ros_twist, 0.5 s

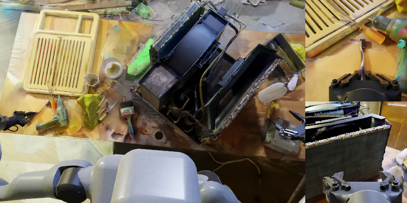R 302 -569 329, 70 41 -59, 51 -86 1, 89. L 268 660 15, 44 -37 -82, -65 -76 0, 10. Camera 119 -25 1293, 21 2 -98, 8 -100 0

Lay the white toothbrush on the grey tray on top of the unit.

right_twist: {linear: {x: 0.000, y: 0.000, z: 0.000}, angular: {x: 0.00, y: 0.00, z: 0.00}}
right_gripper: {position: 0.089}
left_twist: {linear: {x: -0.006, y: 0.020, z: 0.054}, angular: {x: -0.01, y: 0.00, z: 0.00}}
left_gripper: {position: 0.000}
